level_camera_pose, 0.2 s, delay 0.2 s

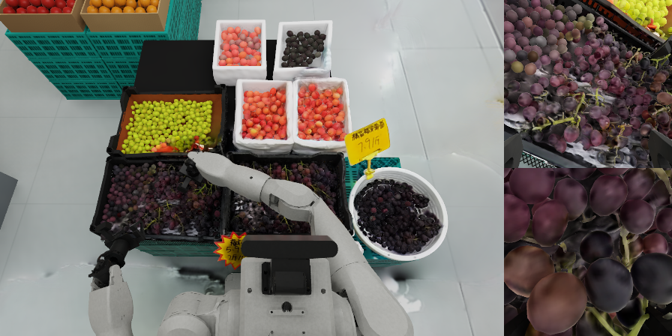R -295 1230 500, -26 96 6, -88 -26 41, 64. L -471 1079 235, 0 60 80, 87 -40 29, 89. Camera 1325, -2 91 40, 100 2 0
R426808375474596506412474541064 L382770309500560580587460529089

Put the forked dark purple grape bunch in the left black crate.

R426809374474596506412474541077
